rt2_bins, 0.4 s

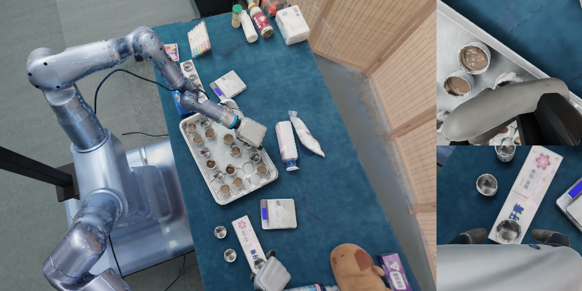R 389 -403 88, -18 29 -94, 85 53 0, 63, tips -13 90 123, -25 143 142, -31 77 83, -45 60 77, -63 68 61. L 497 19 57, -12 -12 -98, 72 -70 0, 40, tips 13 93 120, 28 129 139, 32 74 89, 50 64 80, 65 80 68. Camera 286 -269 1062, 9 29 -95, 95 -30 0

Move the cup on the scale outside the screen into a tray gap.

0 127 127 121 128 128 128 84 128 128 128 128 128 128 128 128 128 128 128 128 128 128 128 126 127 118 128 128 128 199 128 128 128 128 128 128 128 128 128 128 128 128 128 128 128
